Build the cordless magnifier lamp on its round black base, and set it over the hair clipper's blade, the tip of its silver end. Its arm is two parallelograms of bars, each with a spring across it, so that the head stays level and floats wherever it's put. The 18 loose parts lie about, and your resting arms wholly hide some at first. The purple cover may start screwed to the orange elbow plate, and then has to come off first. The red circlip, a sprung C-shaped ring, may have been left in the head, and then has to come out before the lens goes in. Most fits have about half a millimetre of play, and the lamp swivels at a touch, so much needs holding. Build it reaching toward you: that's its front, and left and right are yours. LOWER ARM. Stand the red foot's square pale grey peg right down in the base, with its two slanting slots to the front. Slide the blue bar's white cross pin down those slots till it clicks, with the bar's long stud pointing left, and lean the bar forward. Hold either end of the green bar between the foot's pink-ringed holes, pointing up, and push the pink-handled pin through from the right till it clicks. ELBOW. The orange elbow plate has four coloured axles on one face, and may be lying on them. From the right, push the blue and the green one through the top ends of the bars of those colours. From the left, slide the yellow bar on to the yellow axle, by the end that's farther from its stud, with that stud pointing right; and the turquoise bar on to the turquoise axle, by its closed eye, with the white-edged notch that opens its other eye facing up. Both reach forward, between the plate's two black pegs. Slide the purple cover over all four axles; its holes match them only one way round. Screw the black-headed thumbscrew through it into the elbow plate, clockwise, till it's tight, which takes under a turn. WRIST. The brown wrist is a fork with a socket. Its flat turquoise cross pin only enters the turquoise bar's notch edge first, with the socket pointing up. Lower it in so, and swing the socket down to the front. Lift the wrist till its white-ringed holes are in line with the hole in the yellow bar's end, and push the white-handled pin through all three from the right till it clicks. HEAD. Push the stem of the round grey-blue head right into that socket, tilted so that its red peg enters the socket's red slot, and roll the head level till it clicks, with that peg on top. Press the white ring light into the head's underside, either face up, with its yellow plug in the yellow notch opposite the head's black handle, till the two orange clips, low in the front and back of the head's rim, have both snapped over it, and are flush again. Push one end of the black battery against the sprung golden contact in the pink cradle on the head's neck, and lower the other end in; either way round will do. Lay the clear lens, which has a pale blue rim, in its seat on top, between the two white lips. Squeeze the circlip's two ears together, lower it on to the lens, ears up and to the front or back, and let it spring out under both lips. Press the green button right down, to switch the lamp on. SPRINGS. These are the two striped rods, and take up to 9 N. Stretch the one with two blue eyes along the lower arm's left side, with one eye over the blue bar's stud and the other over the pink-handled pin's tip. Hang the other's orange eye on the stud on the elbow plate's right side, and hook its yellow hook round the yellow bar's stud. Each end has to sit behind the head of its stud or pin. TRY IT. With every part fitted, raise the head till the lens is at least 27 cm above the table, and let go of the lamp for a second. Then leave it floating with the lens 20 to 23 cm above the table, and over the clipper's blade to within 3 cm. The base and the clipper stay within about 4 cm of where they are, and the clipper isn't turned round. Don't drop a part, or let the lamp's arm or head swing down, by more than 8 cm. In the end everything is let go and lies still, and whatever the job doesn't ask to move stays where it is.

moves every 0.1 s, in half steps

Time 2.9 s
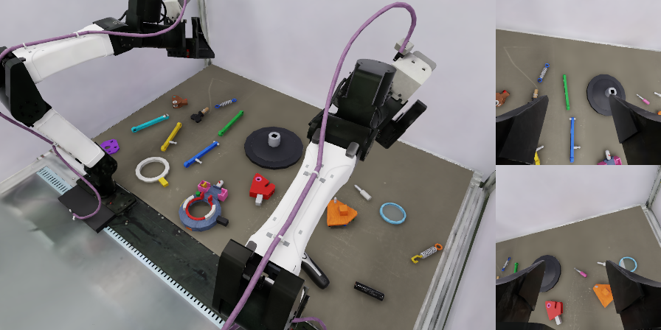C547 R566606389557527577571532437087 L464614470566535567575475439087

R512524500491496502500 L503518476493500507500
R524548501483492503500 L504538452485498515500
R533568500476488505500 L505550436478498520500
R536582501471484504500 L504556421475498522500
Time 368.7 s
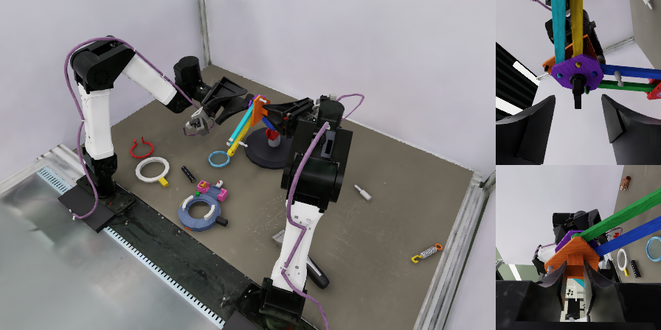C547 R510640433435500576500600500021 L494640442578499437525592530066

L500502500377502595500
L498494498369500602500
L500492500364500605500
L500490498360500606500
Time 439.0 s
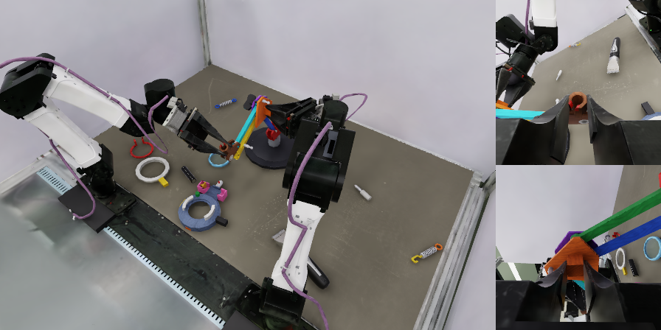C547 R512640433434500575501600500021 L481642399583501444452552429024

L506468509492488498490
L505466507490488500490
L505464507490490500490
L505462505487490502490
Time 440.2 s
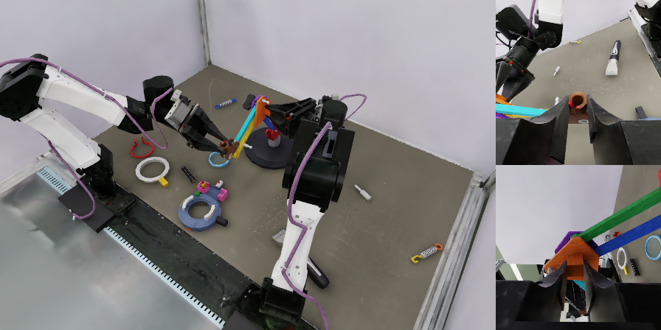C547 R512640433434500576500600499021 L482640400585502448452543423024

L504474503502498490490
L504476503504500489490
L504478503506500489490
L504478503506500489490
L504480503506500489490
L504480503506500489490
L504480503506500489490
L504480503506500489490
L504480503506500491490
L504480503504500491490
L504482503504500491490
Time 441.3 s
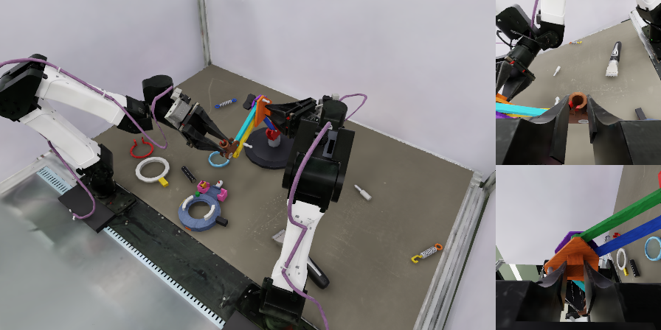C547 R512640433435500576500600500021 L482639400586502449453542422024

L502482502504500491490
L502482500504500491490
L502484500504500491490
L502484500504500491490
L502484500504500493490
L502486500504500493490
L502488500504500493490
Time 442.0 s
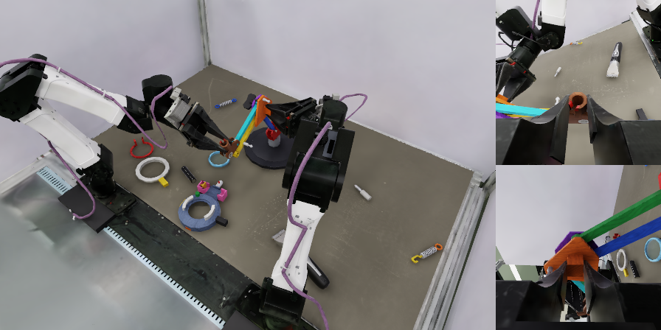C547 R512640433435500576500600500021 L482639400586501449453543423024

R498500498 L502488500504500493490
R498500498 L502488500503500495490
R496500497 L502488500503500495490
R496502497 L502490500503500495490
R496500497 L502490500503500495490
R499500496 L502490500503500495490
R499500496 L502490500503500495490
R499502496 L502490500503500495490
R496502497 L502490500503500495490
R496502497 L502490502
R496502497 L502490502
R498502498 L502490500
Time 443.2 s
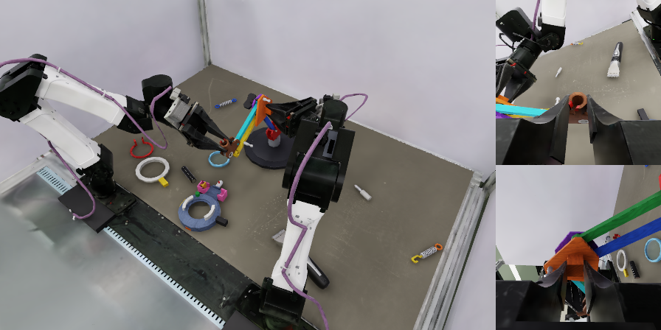C547 R513639433436500576500600500021 L482639400586501449454544423024

R496502497 L502490500
R496502497 L503490507491502502490
R496502497 L505490513482502511490
R498502498 L510478520485498505490
R498502498 L514470529490492498490
R497504495 L513474525495492495490
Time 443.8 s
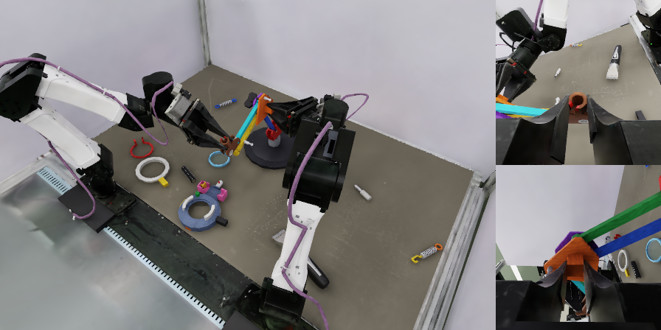C547 R513639434436500577499600499021 L482637400586500448452540422024

R495506495 L512478523497492495490
R495506495 L512472523495492497490
R495506495 L511468525490492500490
R495506495 L512464523487492502490
R493506494 L510462522485492503490
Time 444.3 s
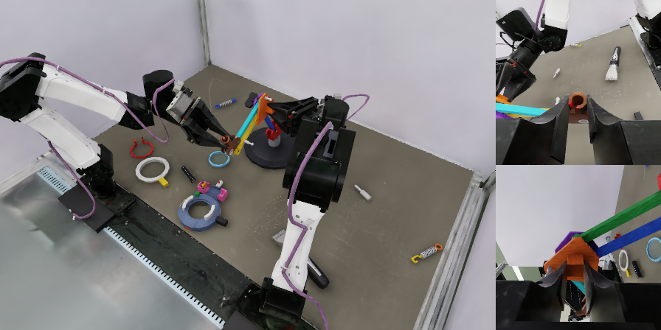C547 R513639434436500577498600498021 L483636400586501448452538421024

R493506494503496495490 L508460522483492503490
R491506494503496495490 L506458522483492505490
R491506494506496493490 L504460519485494501490
R491506494506496493490 L504464519490494498490
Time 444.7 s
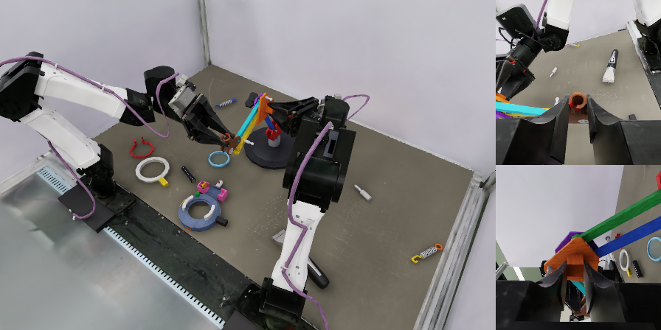C547 R514639434436500577497600498021 L483634401586501449451531419024

R491506494506496493490 L502468519493494496490
R491506494506496493490 L502470519495494495490
R491506494506496493490 L502470519495494495490
R491506494506496493490 L502470519495494495490
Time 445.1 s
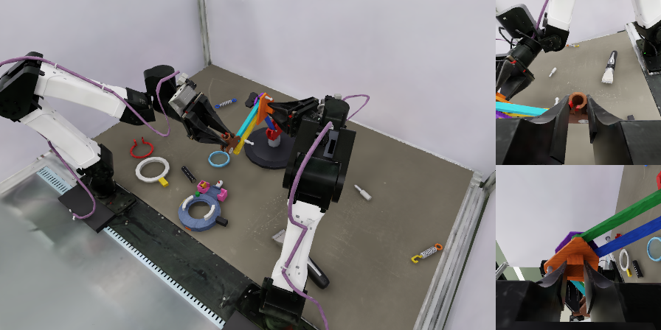C547 R514639434437500578499600499021 L483632401585500448450529418024

R491506494506496493490 L504472519497494495490
R487508491503494496490 L504486519499492496490
R484512489498492498490 L510512522500490502490
R482512488498492500490 L512532529498486508490
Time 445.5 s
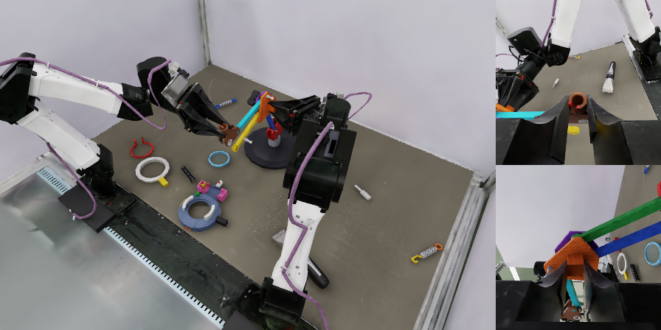C547 R515638435438499578500600501021 L482626400584495445450533420024

R482512488498492500490 L512538529498484510490
R482512488498492500490 L512540529498484512490
R482512488498492500490 L512540531498484512490
R482512488498492500490 L500500500500500500490
R482512488498492500490
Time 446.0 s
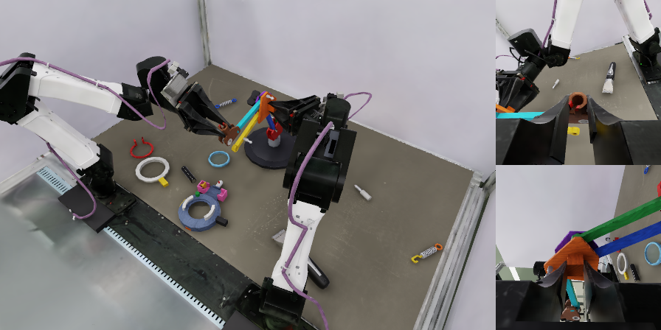C547 R515638435438499578500600501021 L482624399583494445450533420024

R482512488498492500490
R482512488498492500490 L504514503
R484512489498492500490 L503518505
R484512491496492501490 L504514503
R484512491496492501490 L502504502500500500490
R484512491496492501490 L500500500
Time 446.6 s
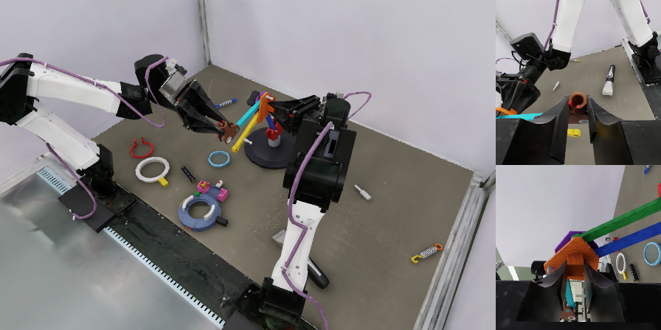C547 R515638434437499578501600502021 L482623399583493445450533420024

R484512491496492501490
R484512491496494501490
R484512491496494501490
R484512491496494501490
R484512491496494501490 L502504502
R484512491496494501490 L502504502
R484512491496494501490 L502504502
R484512491496494501490 L502504502
R484512491496494501490 L502504500
R484512491496494501490 L502504502
R484512491496494501490 L502504502
R484512491496494501490 L502504502
R484512491496494501490 L502504500
R484512491496494501490 L502504502
R489508494 L502504502
R496502497498498500490 L502504502
R500500500500500500490 L502504502
L502504502
L502504500
L502504500
L502504500
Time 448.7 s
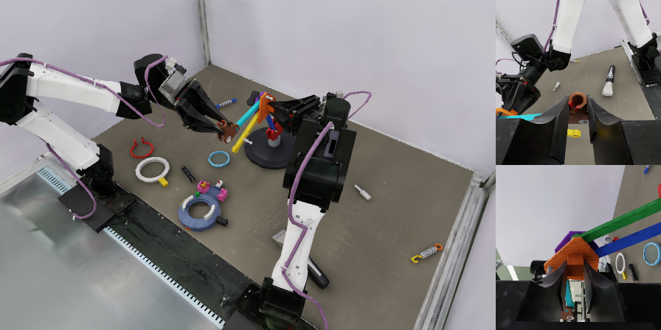C547 R515638434437499578501600502021 L482623399583492444450533420024

L500504500
L502504500
L502504502
L500504500
L502504500
L502504500
L500504500
L502504500
L502504500
L500504500
L500512498507498497490
L501522494514498493490
L502532492520498490490
L502544492523496486490
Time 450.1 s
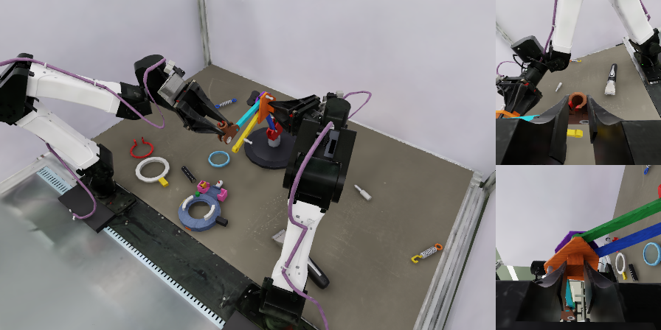C547 R515638434437499578502600502021 L482624399582493444450539422024

L501550494526496485490
L503552496526494485490
L503550496526494485490
L502548498523494486490
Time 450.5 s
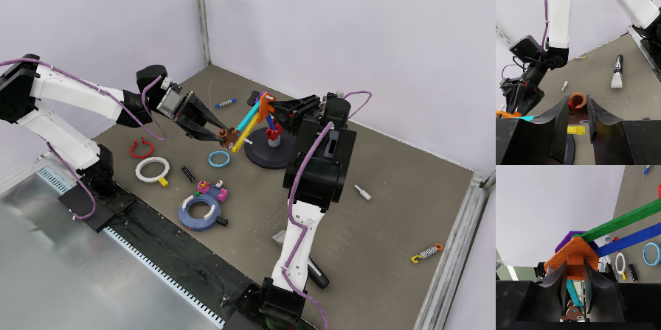C547 R515638434437499578502600502021 L482630398582494443454552428024

L504546501523494486490
L504540501519494488490
L502536500517494489490
L502524500510494492490
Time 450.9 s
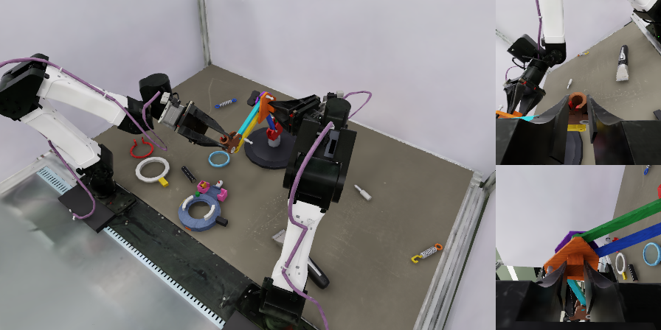C547 R515638434437499578502600502021 L482635398582495443457561433024

L500522500509494494490
L500522502510494492490
L502524502510494492490
L502522502510494492490
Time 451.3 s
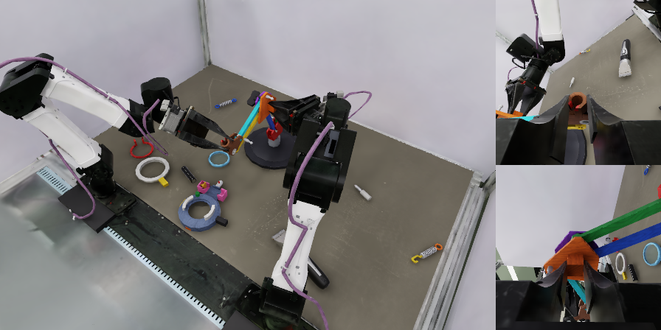C547 R515638434437499578502600502021 L482638398582496443459566437024

L500516500506494493490
L498508500503494495490
L498504500501494496490
L496502497
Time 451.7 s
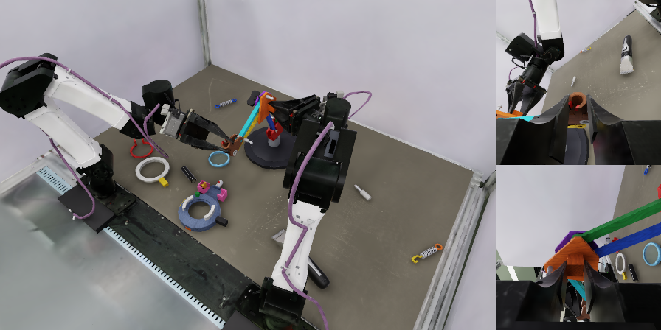C547 R515638434437499578502600502021 L483639399582497443460568438024

L496502497
L496502497
L496498497
L496496497
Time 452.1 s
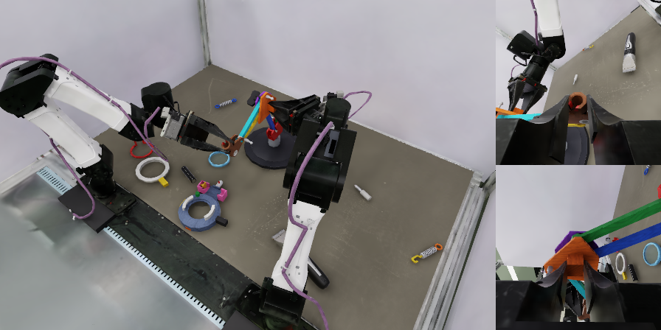C547 R515638434437499578502600502021 L483640399584496446463569438024

L497496495
L495494495
L495494495
L497494495
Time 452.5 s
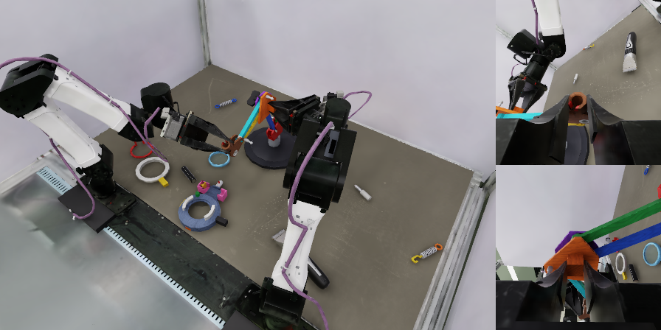C547 R515638434437499578502600502021 L483640399584496446463569437024

L497494495
L497496495
L497496495
L499496496
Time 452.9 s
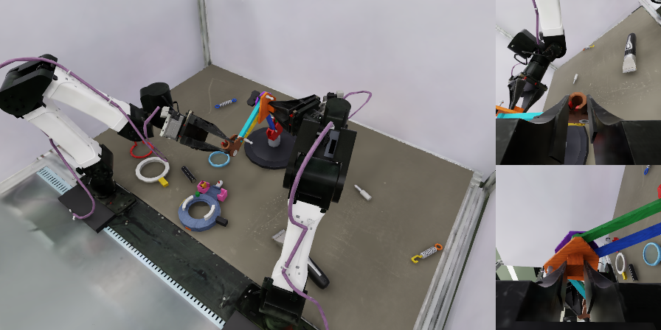C547 R515638434437499578502600502021 L482640399584496446463568437024

L499498496
L499498496
L500500498501502504490
L502504502504498509490
L503504505500498512490
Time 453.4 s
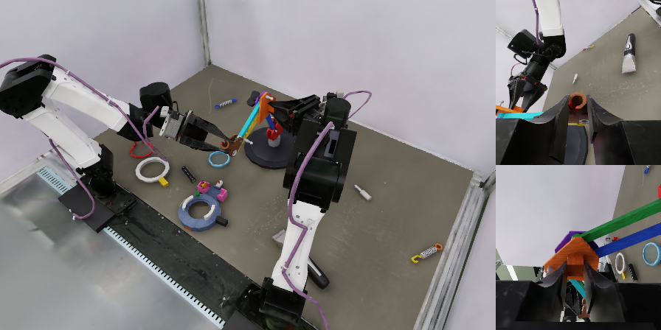C547 R515638434437499577502600503021 L482640399584496446463568436024

L504504509493500515490
L510500512486500520490
L512498513477500524490
L512496513474500525490
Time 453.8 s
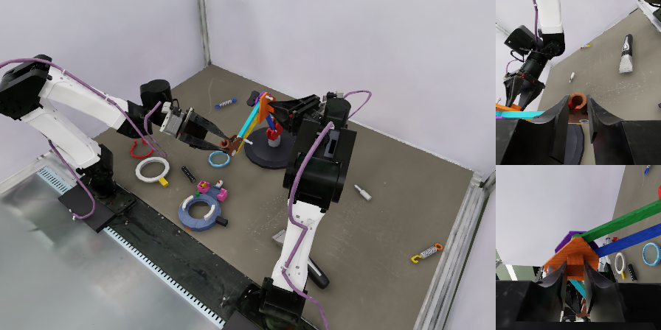C547 R515638434437499578502600503021 L482639399585498447460563433025

L512496513472500525490
L511498515474500525490
L511500515475500523490
L510506512482500521490
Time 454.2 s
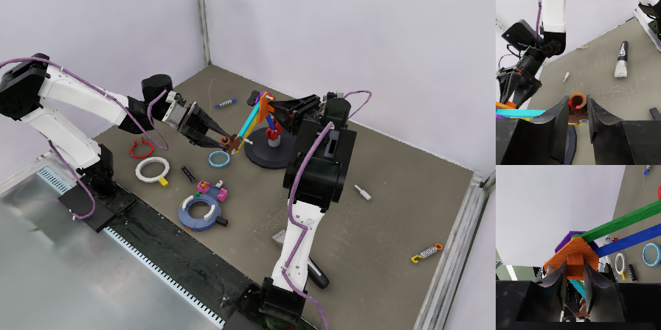C547 R515638434437499578502600503021 L483637400585498447455553427024

L510510512487500516490
L510514512491500514490
L512516513493500513490
L512516513493500513490
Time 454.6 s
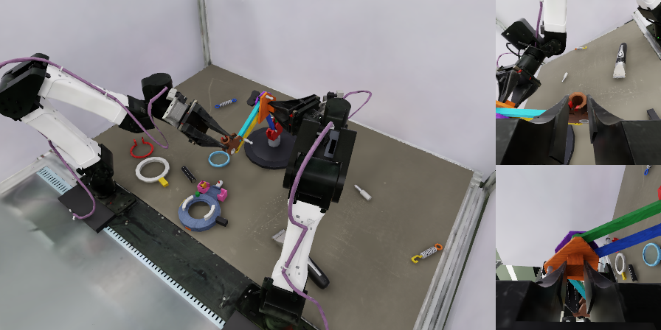C547 R515638434437499578502600503021 L483637400584498447455551427024

L512516511493498513490
L512516511493498513490
L510514510494500511490
L510514510494500511490
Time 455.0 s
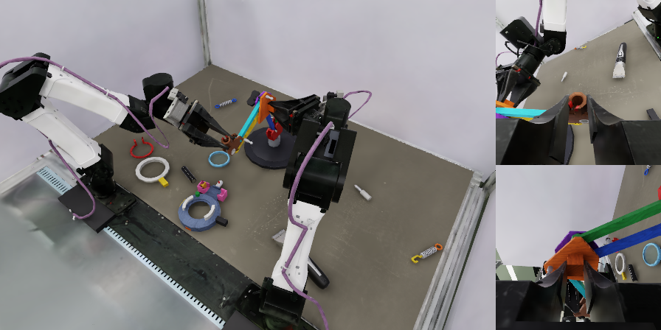C547 R515638434437499578502600503021 L483637401584499447454550426024

L510514510494498511490
L507508506496500507490
L505508507498498508490
L505508507499498506490
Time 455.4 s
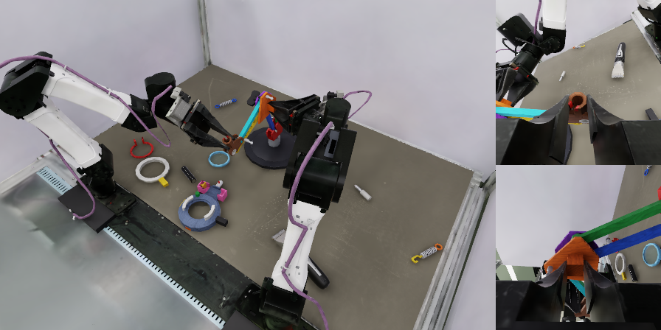C547 R515638434437499578502600503021 L484637401584499446453548426024

L503508507499498506490
L503508507
L503508507
L503508507499498506490
L503508507499498506490
L503508507499498506490
L503508507
L502504502500498502490
L500498500500500500490
L500500502
L497500504
L499500504497500504490
L501500506493500505490
L501504504500500500490
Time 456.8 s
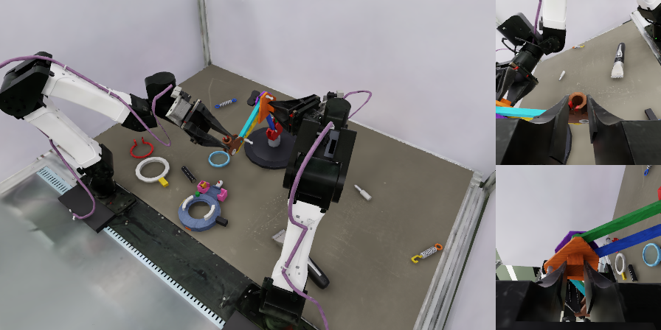C547 R515638434437499578502600503021 L484637401584499446453547426024

L500508500507500495490
L502508502507500497490
L503508505502500498490
L503508505
L503508505
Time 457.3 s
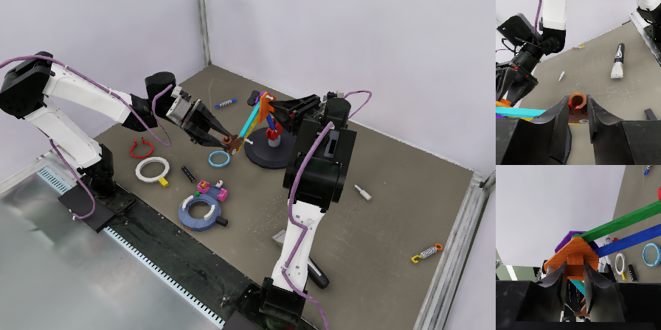C547 R515638434437499578502600503021 L484637401584499446453548426024

L501508506
L501508506
L501508506
L501508506
L501508506
L501508506
L501508506
L501508506
L501508506
L501508506
L501508506
L502502500
L501498496500500500490
L499496496
L499496496
L496496499
L496496501
L494496501
L496496501
L496496501
L496496501
L496496501
L496496501
L496496501
L496496501
L496496501
L496496501
L496496501
L496496501
L496496501
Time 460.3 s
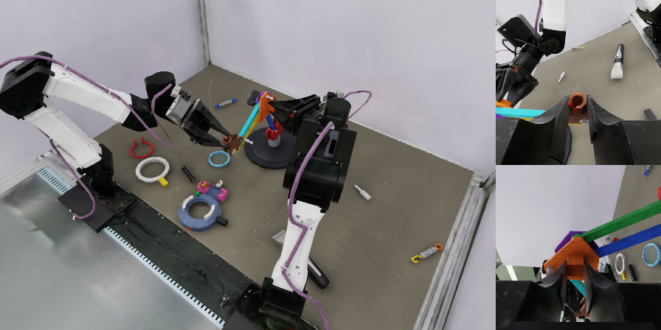C547 R515638434437499578502600503021 L483637401584498445452548426024

L496498501
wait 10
L495498503
L495498503498500502490
L495498505
L497500505
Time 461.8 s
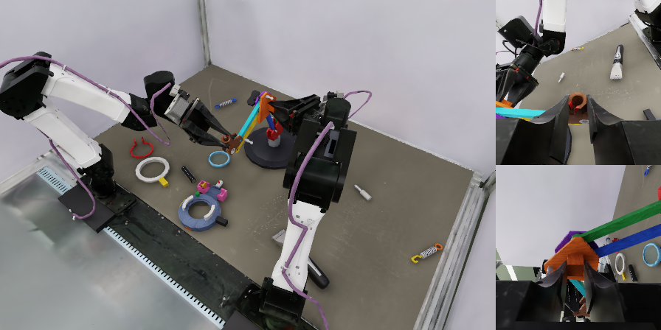C547 R515638434437499578502600503021 L483637401583498445452547426024

L497500504
hold
hold
hold
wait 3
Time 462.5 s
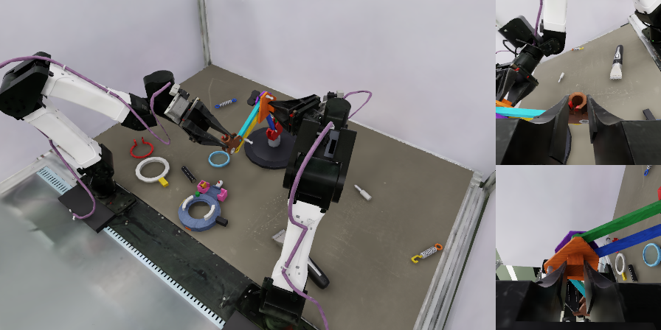C547 R515638435437499578502600503021 L483636401583498445452547426024

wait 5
R498502498 L502502500
R498502498 L504502503
R498504498 L504504503498500502490
R498502498 L504506503
R498502498 L505506505
R498502498 L505508505
R498502498 L507510506
L507512506
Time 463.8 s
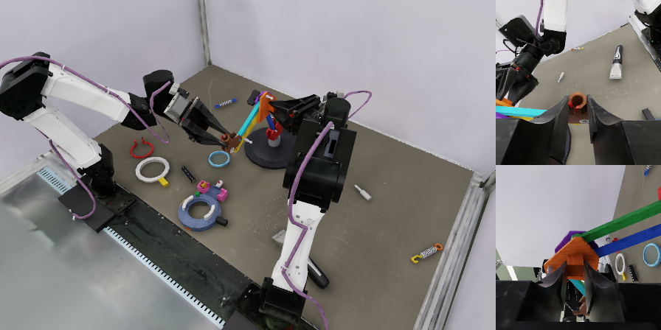C547 R515638435437499578502600503021 L482636402583498445452546426024

L509514506
R498502498 L509514506
L509514506
L509512506
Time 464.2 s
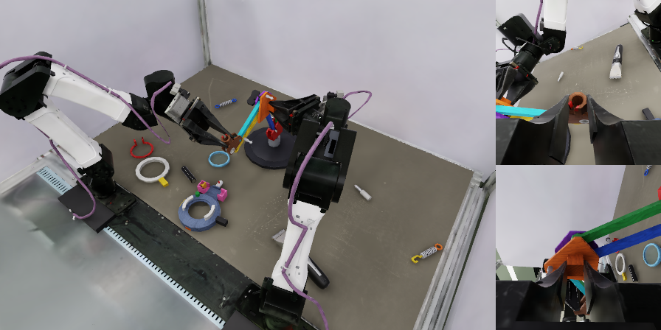C547 R515638435437499578502600503021 L483637402583498445451546426024

L507510504
L507510504
R498502498 L507510504
L507510504
R498504498 L507510504
L507508504
R498504498 L507508504
L507510504
L507510504
L507510504
L507508504
R498502498 L504504499
L503500495503500496490
L504500493
L504502493507500495490
R498504498 L505508497509498494490
R498504498 L504514501511498494490
R498504498 L504522499514498493490
